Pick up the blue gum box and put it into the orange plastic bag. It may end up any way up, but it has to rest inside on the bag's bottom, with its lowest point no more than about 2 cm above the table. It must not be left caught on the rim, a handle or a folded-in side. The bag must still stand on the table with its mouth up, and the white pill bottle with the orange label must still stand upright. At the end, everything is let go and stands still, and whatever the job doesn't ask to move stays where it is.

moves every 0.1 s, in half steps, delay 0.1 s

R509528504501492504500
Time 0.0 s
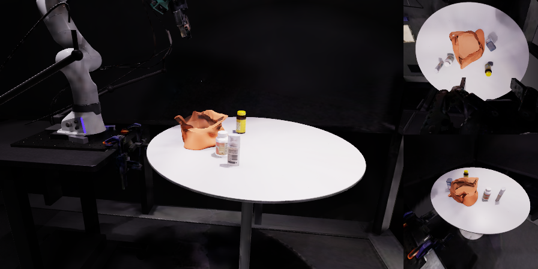C519 R488499574525595484521511597088e352439581

R519556510501484506500
R521558510501484506500
R527572512504482507500
R531580511504478509500
R534588515505474511500
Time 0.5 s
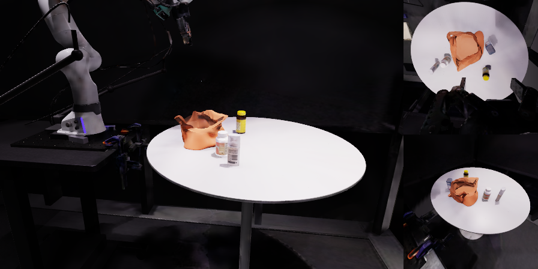C519 R490507576523596485513512598088e355439581

R529568512506480509500
R530570514506480509500
R530572514506478509500
R532582515506476509500
R526566515506480507500
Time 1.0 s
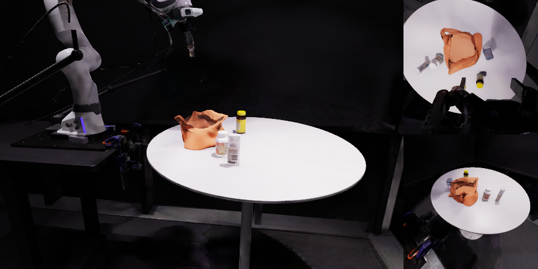C519 R495523578518598489498511599088e365438579

R527572512506480507500
R528576514506478509500
R530584514506476509500
R525568513506480507500
R525572511506480509500
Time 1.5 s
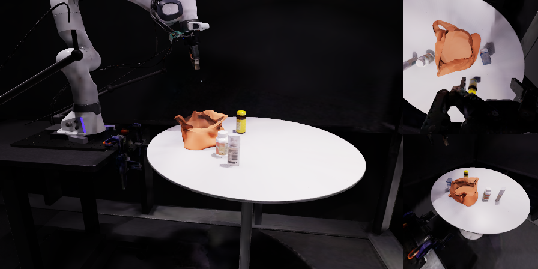C519 R498537579513599492485510598088e375438578

R525576511506478509500
R527584512508476508500
R527566510508482506500
R527570510506480509500
R527574510506480509500
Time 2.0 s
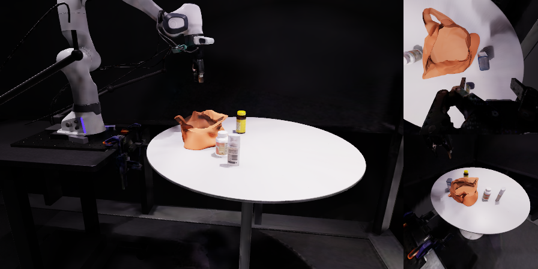C519 R500550581508600495473507596088e384440576

R529574512506478509500
R529566510506482507500
R528558508505484505500
R526548506505486505500
R524538505505486503500
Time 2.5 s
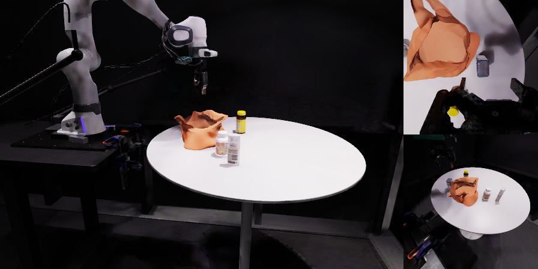C519 R501564582503600498461503592088e394443575

R522532505503488503500
R521526503502490501500
R521522503502492501500
R521518501502494501500
R519518502502494501500
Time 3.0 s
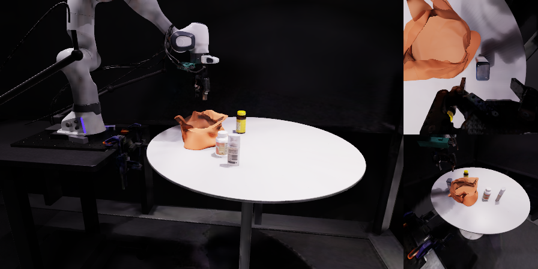C519 R502570582501600499457501590088e399445575

R519518502502494501500
R519514502502494500500
R519510502
R518504500
R518500500
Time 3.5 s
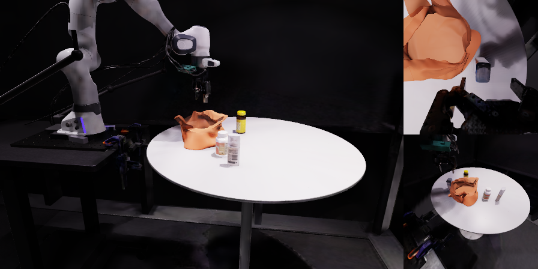C519 R502573582500600499455500589088e401446574

R516498500
R516498500
R514500499
R510500500
R506502499
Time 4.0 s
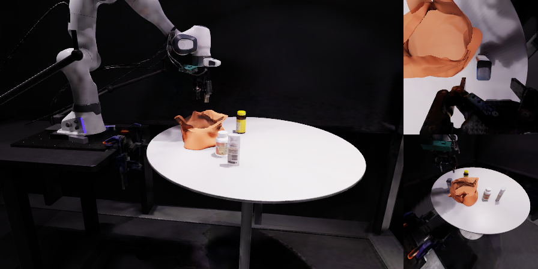C519 R504572582500600500454500589088e402446574

hold
hold
hold
hold
hold
R499524502500500500482
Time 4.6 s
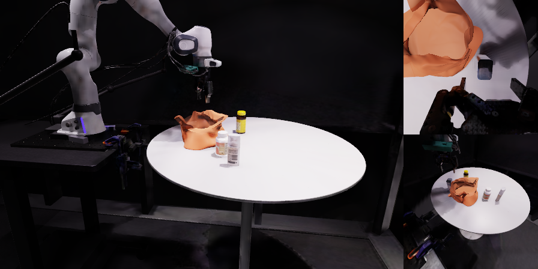C519 R505573582500600500454500589088e403447574

R499550506500500500482
R497570507500500500485
R495578505500500502495
R494572501
R493554497
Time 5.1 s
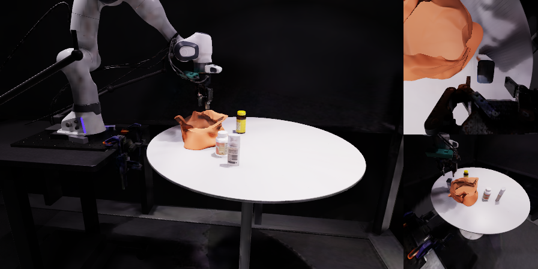C519 R505583584500600501453499588070e408449574

R495540497
R495530497
R495524497
R495522497
R495522497
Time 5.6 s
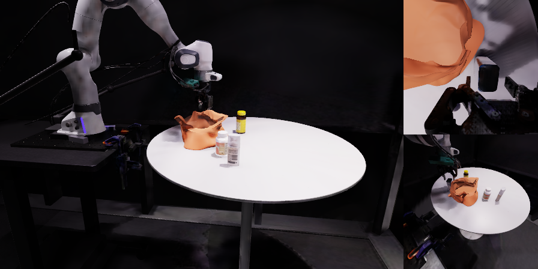C519 R505589583499600502453498588070e412452573

R495522497
R495522497
R495518497
R495512497496502499460
R495506497496502499460
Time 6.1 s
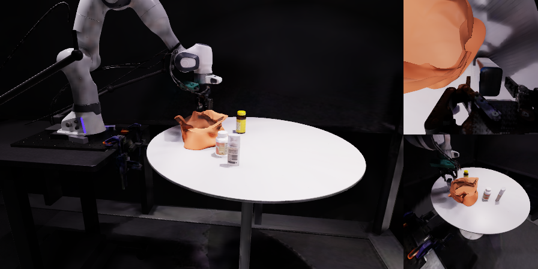C519 R505592583499600502453498588068e414453573

R495502497496502499460
R496502499496502499460
R496500499496502499460
R496502499498502499461
R495502497498502499461
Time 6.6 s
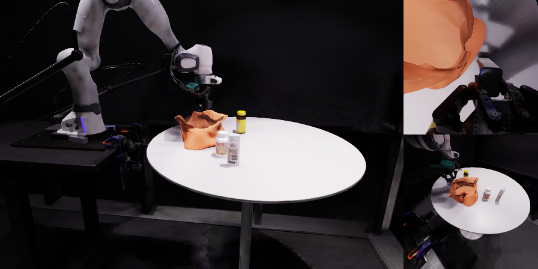C519 R505592583500600501453499588040e414453573

R495500497500500500461
R493500497
R493500497
R493500497
R493500497
R493500497
R493500497
R493500497
R493500497
R496500499
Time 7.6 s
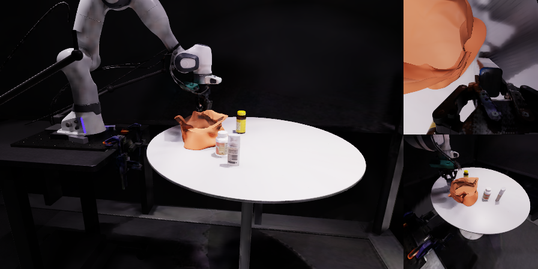C519 R505592583500600500454500589040e414453573

hold
hold
hold
hold
R498476500
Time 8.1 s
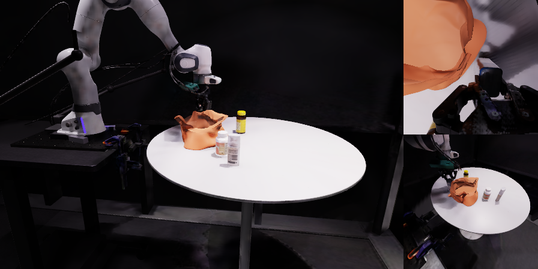C519 R505592583500600500453500588040e413453573

R498452500
R500414498
R501378498
R502350491
R501336487
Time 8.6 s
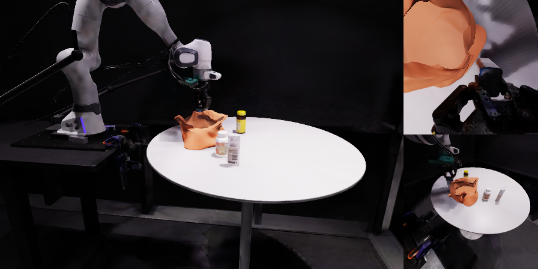C519 R504584581499600500453500588040e409450573

R500336471
R497342460
R496364437
R494382419
R493418409
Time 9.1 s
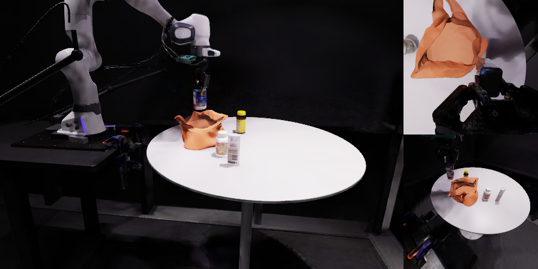C519 R502559572500600499453501588039e394443573

R496446413
R499468426
R503478452
R504486466
R506488474
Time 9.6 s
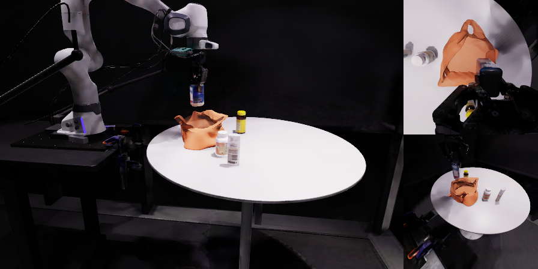C519 R499552555499600499453501588039e389441571

R507490478
R508492480
R509492484
R511494485
R511494487
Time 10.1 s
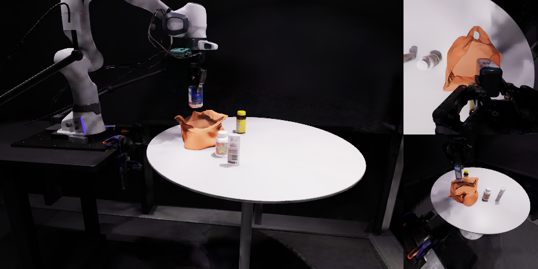C519 R497553550499600499453500588039e389441570

R514494489
R514494489
R517492494
R518492498
R519492502
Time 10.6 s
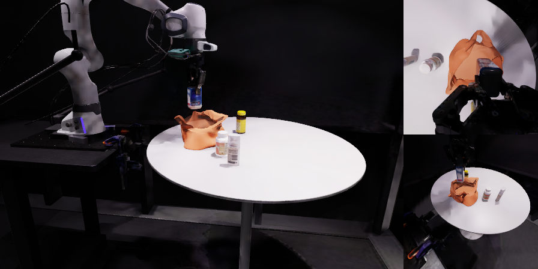C519 R496553546498600499453500588039e389441570

R519490504
R520490506
R520490506
R519490504
R519490502
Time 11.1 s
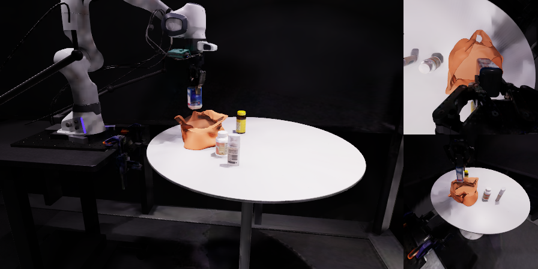C519 R497553547499600500453499588039e389441569

R516494500
R510498500
R506502501
hold
hold
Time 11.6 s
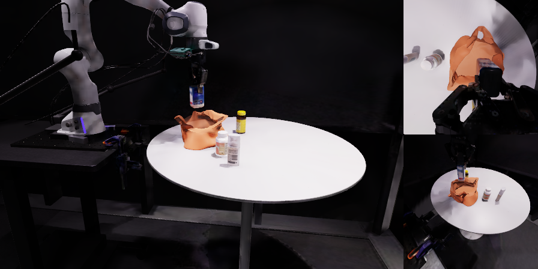C519 R499552547500600501453499588039e390441569

hold
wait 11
R496528501
R496558501
R496572501
R500594500
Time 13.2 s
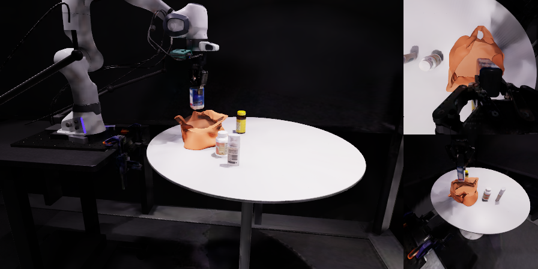C519 R499555547499600501453499588039e392442569

R502604500
R501606498
R501608498
R501602498
R501594498
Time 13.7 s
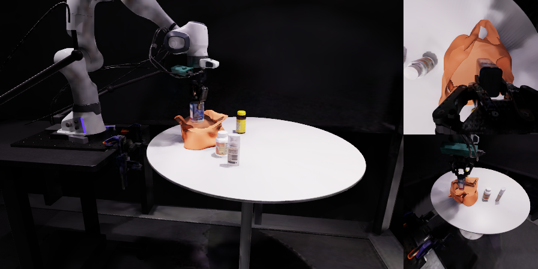C519 R499574547499600502453498588039e400445566

R500574498
R499562496
R499552496495500497490
R499544496495500497490
R499540496495500497490
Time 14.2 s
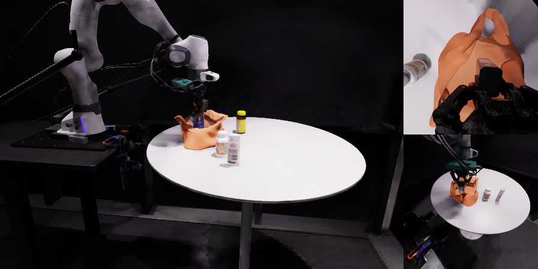C519 R499584547499600502453497588039e406449565

R497534497495500497490
R497532497495502497490
R497530497495502497490
R495530497
R495528497
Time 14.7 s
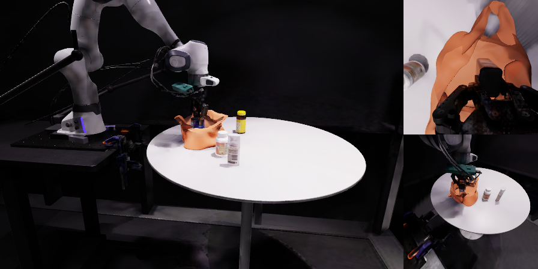C519 R499589547499600502453498588039e409450564

R496522499
R496518499
R498512499
R497510497
R497510497
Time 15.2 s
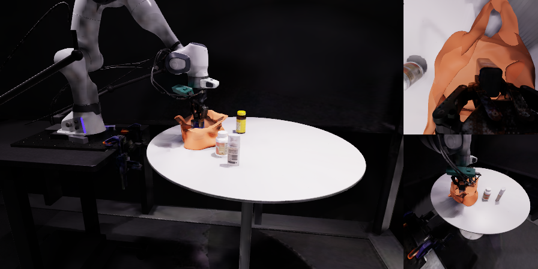C519 R499590547499600502453498588039e410451564

R497510497
R496508499
R496506501
R498502500
R498500500
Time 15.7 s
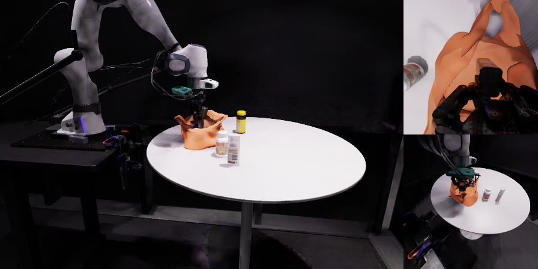C519 R499592547500600500454500589039e410451564

hold
hold
R500498500500500500517
R500498500500500500517
R500498500500500500517
